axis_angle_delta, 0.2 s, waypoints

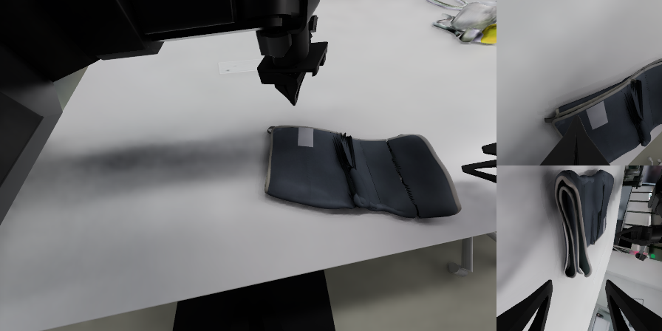R 365 -386 71, 30 84 -44, 10 43 90, 58. L 508 -72 83, 1 -33 -94, -47 -84 29, 0. Base. Camera 218 27 306, 49 0 -87, 1 -100 0

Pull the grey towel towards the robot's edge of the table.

right position: 0.1 -1.3 0.9; rotation: -0.93 0.34 -0.15 4.0; gripper: 6.0
left position: 0.1 1.3 1.2; rotation: -0.07 0.44 0.90 0.4
